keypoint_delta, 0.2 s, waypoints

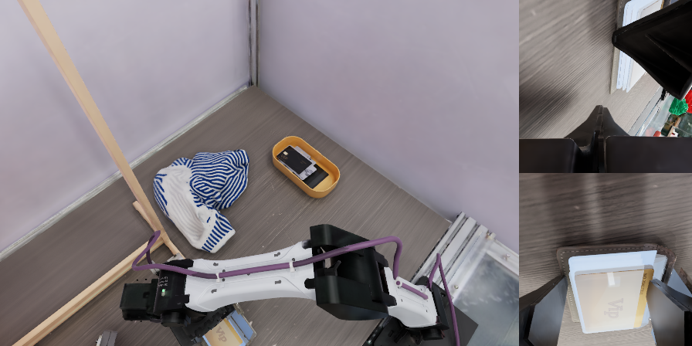R -99 743 108, -1 99 11, 78 -6 62, 64. L -148 728 20, 53 58 62, 42 -82 39, 0. Camera 759, 0 84 54, 100 0 0

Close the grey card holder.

R509490509482490483473511477 L505509503510481505508490504
